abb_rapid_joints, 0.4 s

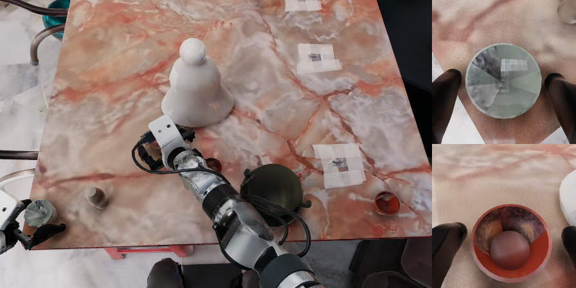R joints -65 16 36 80 38 6 0, 413 113 359, 70 49 -51, 56 -83 -1, 75. L joints 10 69 9 23 -28 13 -61, 241 345 357, 52 -37 -77, -57 -82 2, 76. Camera 76 -11 1059, 41 -1 -91, -3 -100 0
T_ROB_R: MoveAbsJ [-64.9,15.6,36.2,79.5,38.3,6.5,-0.4], vmax, fine, tool0;
T_ROB_R: g_MoveTo 75.2;
T_ROB_L: MoveAbsJ [10.0,68.8,9.0,22.8,-28.4,13.4,-61.3], vmax, fine, tool0;
T_ROB_L: g_MoveTo 75.8;

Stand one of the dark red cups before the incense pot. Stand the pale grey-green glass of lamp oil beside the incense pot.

T_ROB_R: MoveAbsJ [-64.9,16.1,37.0,80.0,37.9,6.1,-0.3], vmax, fine, tool0;
T_ROB_L: MoveAbsJ [10.0,68.7,8.9,22.9,-28.4,13.4,-61.3], vmax, fine, tool0;
